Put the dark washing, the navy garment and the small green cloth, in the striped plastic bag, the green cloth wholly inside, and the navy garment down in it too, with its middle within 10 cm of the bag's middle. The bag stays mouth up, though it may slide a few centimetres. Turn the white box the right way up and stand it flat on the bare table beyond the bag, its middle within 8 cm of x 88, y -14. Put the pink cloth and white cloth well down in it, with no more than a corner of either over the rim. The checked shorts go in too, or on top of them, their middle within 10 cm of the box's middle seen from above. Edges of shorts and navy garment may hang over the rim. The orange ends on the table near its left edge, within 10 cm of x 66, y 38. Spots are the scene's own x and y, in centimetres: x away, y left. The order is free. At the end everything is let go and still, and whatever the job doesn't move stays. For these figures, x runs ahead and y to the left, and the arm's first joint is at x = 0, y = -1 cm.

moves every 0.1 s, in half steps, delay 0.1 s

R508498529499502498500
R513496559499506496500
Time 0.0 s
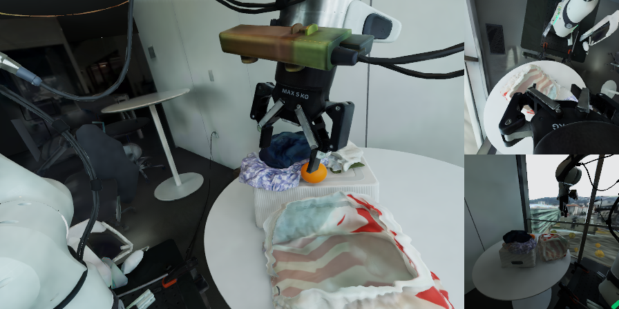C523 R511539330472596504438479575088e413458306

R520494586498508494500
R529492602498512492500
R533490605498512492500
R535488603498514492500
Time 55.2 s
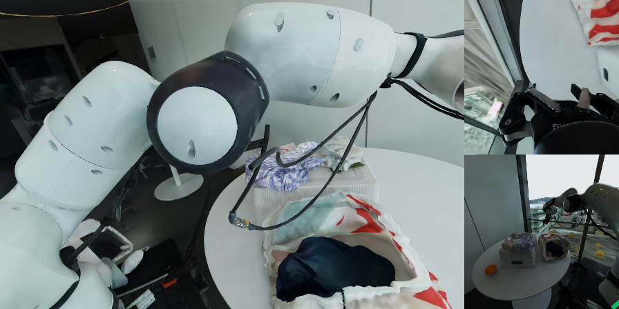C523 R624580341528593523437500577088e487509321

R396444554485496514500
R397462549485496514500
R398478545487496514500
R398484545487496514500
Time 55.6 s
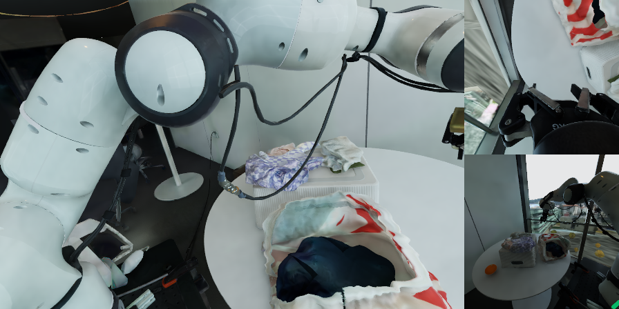C523 R615571353524595521433501574088e480498326

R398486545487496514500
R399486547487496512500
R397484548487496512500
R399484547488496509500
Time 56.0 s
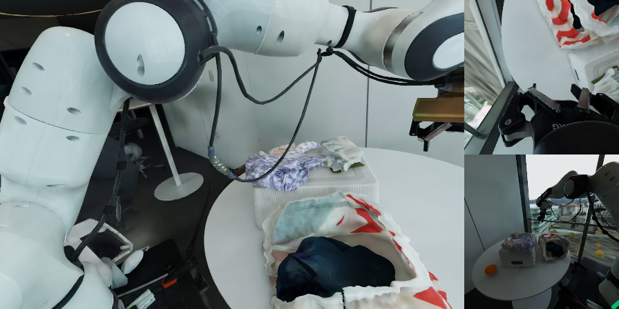C523 R605569364520596519429501570088e475492330

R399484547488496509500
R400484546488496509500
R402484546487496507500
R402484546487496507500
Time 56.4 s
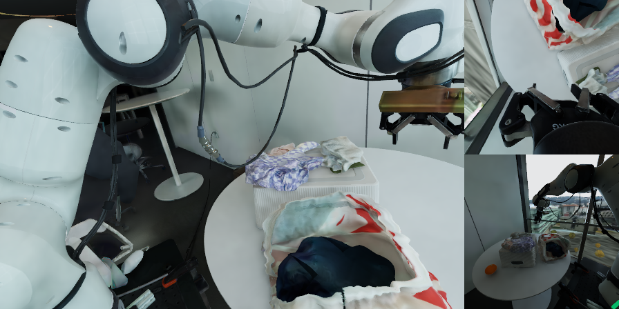C523 R595567375517597517426501567088e469486333

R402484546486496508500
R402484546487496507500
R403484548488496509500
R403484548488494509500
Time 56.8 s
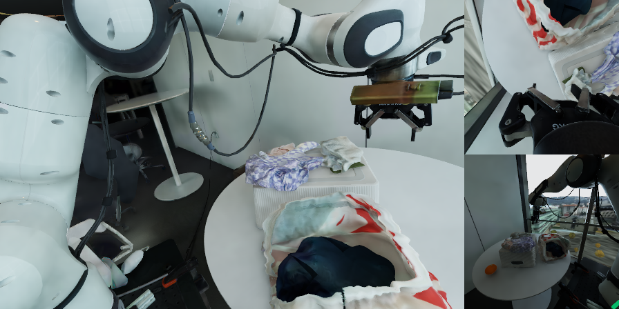C523 R585565386514598515423501563088e464482336

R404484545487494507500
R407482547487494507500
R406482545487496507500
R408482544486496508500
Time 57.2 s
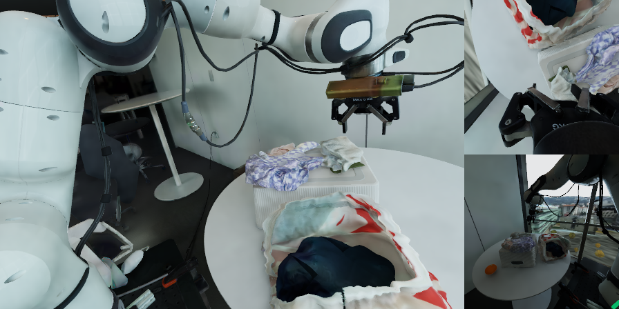C523 R575563397510599513419501559088e460480339

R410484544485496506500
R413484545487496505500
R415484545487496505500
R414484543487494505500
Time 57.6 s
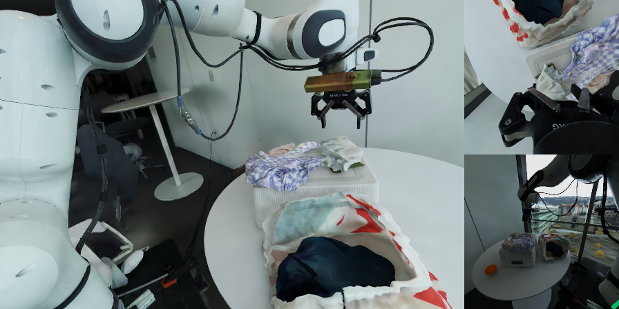C523 R564561409507599511417500555088e456478342

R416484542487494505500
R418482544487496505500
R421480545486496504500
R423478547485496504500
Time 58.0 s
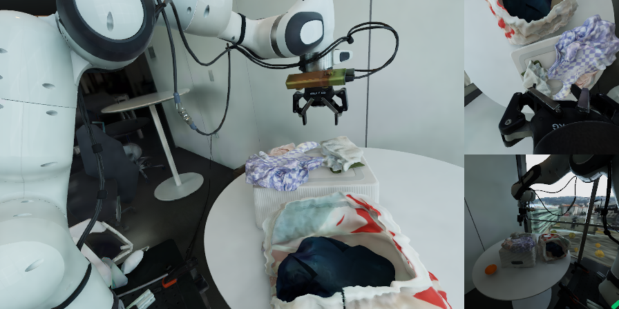C523 R554560419504600509414499551088e453478344

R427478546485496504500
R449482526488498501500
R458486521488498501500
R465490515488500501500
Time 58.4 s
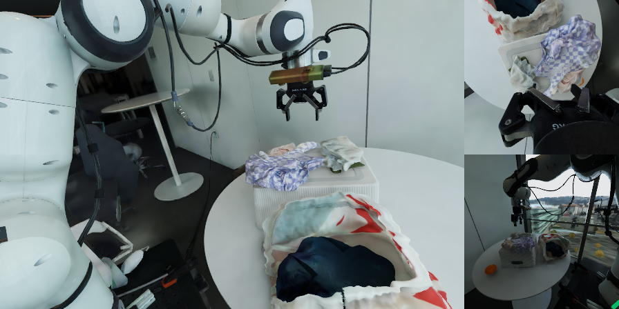C523 R544557429502600506412498547088e451478347

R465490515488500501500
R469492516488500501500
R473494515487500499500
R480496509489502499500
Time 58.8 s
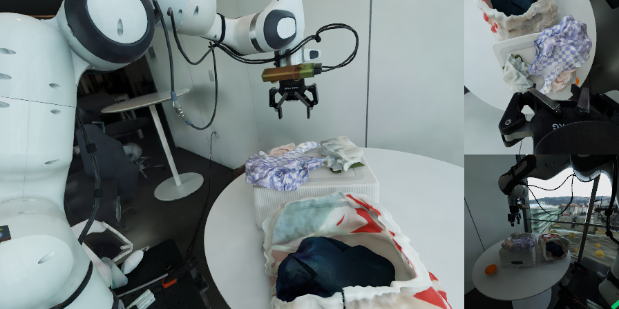C523 R538556433500600505410498545088e450478349

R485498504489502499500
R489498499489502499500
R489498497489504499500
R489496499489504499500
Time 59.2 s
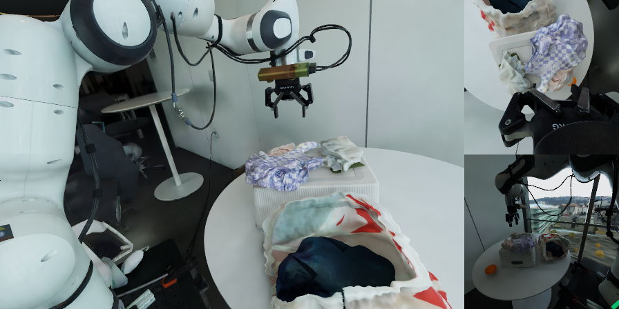C523 R536555436499600504410498543088e450479350

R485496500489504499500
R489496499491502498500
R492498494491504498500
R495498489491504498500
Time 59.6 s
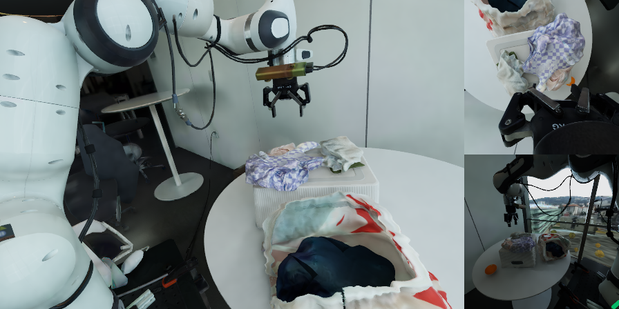C523 R534555438499600504410497543088e450479351

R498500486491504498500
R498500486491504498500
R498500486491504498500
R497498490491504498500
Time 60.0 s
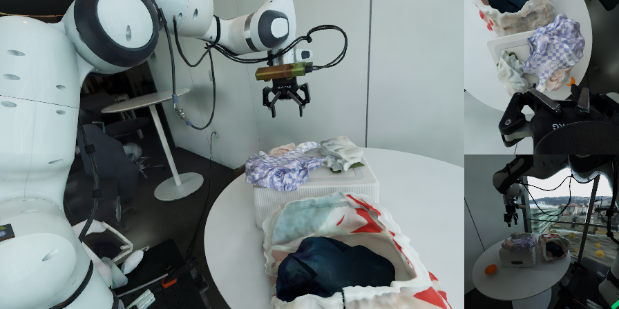C523 R534555438499600503410498543088e450479351

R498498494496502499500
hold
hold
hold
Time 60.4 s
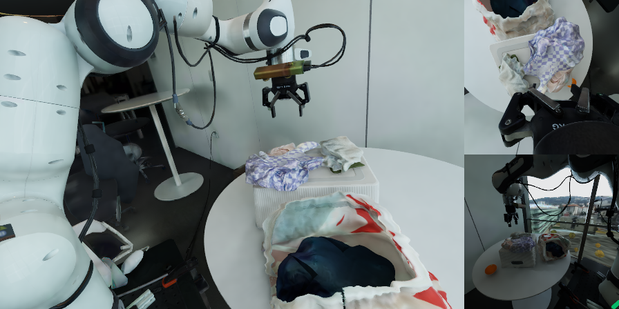C523 R534555437500600500410500544088e450479351

hold
R494520479500516500500
R487542458500530500500
R481560437500542500500
R477566426501546498500
R471564419503548497500
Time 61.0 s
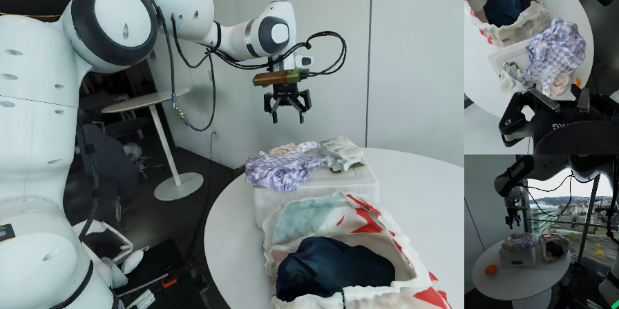C523 R534561433499600498418500557088e449478350

R464562416503550497500
R463566423505544497500
R463574431505540497500
R464578441505534497500
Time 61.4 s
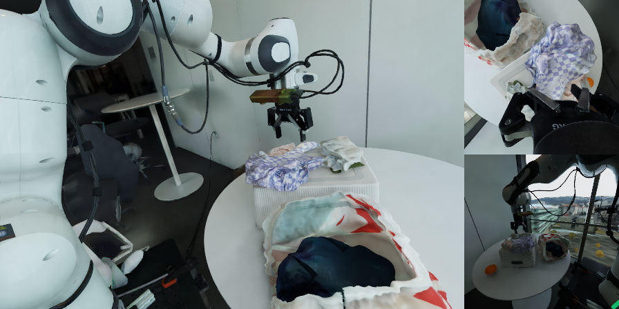C523 R532572423499600497433502574088e447475347

R470578456506524498500
R476570471506514498500
R480558480508508498500
R487540489508506498500
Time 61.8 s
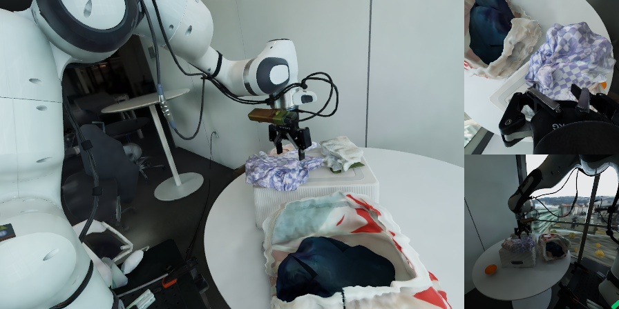C523 R529584417499600497441502581088e446474345

R490534494508504498500
R493532496506504498500
R493532498506504498500
R493528498506504500500
